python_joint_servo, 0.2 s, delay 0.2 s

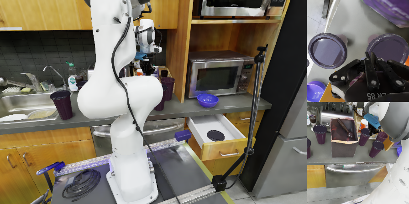R joints 3 12 -30 -118 7 128 39, 515 -255 332, -2 0 -100, 95 33 -2, 10. Camera -459 74 710, 82 -31 -48, -35 -94 0
arm.servo_j([0.045, 0.213, -0.523, -2.058, 0.123, 2.227, 0.682])
arm.gripper.move(0.010)

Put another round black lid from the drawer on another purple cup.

arm.servo_j([0.046, 0.212, -0.518, -2.077, 0.128, 2.268, 0.692])
arm.gripper.move(0.000)
